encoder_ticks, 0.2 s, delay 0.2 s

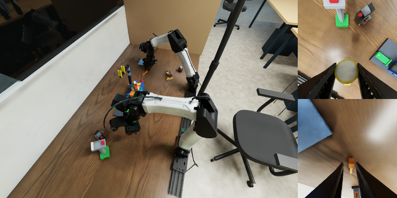R joints -22 129 98 -58 -11 91, 416 -386 25, 10 16 -98, -92 40 -2, 29. L joints -2 84 70 -62 -9 -37, 304 268 159, 24 16 -96, 58 -81 1, 45. Camera 117 508 782, 19 -59 -79, -95 -31 0
1793,3513,3166,1393,1922,3085,29,2022,3002,2842,1342,1945,1632,45

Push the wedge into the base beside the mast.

1793,3528,3167,1390,1922,3086,0,1851,3002,2880,1374,1802,1500,34
